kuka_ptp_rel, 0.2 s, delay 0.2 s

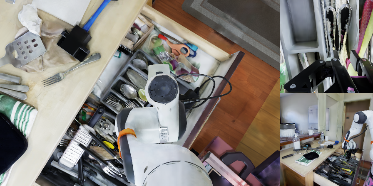R joints -19 23 -14 -141 12 161 -44, 370 -273 -133, -5 1 -100, 2 100 1, 27. Camera 411 -227 750, 2 -1 -100, -75 -66 -1

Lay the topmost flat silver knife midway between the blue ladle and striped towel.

PTP_REL {A1 -0.34, A2 0.74, A3 0.43, A4 0.20, A5 0.37, A6 0.55, A7 -0.27}
GRIP(27.0)
